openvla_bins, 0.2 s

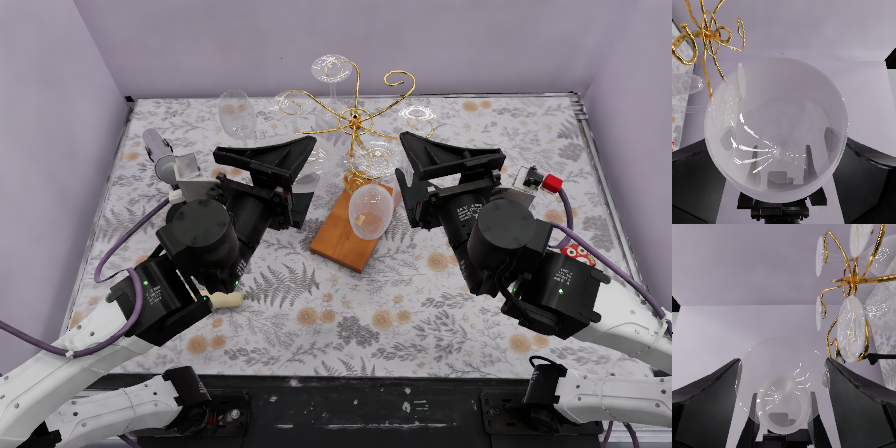R 97 -87 653, -23 -83 51, 3 52 86, 69. L -40 -81 655, 35 -80 48, -3 -52 -85, 75. Camera 934, -3 -52 -86

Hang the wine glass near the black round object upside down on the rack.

128 128 128 128 128 128 156 128 128 128 128 128 128 254
